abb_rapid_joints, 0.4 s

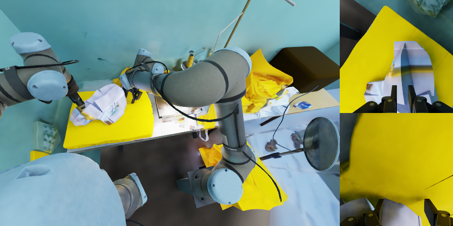R joints -61 -131 -82 -65 126 76, 578 98 57, -38 43 -82, -75 -66 0, 64. L joints -69 -89 -113 -67 93 -104, 474 305 199, 0 8 -100, 82 57 5, 20. Camera 69 4 740, 46 -19 -86, -22 -97 10
T_ROB_R: MoveAbsJ [-60.5,-130.8,-82.2,-64.8,125.6,75.7], vmax, fine, tool0;
T_ROB_R: g_MoveTo 64.4;
T_ROB_L: MoveAbsJ [-69.1,-88.7,-112.5,-67.4,92.9,-104.1], vmax, fine, tool0;
T_ROB_L: g_MoveTo 19.9;

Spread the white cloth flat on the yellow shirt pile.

T_ROB_R: g_MoveTo 64.0;
T_ROB_L: MoveAbsJ [-68.3,-92.0,-108.9,-69.8,90.7,-106.3], vmax, fine, tool0;
T_ROB_L: g_MoveTo 10.3;
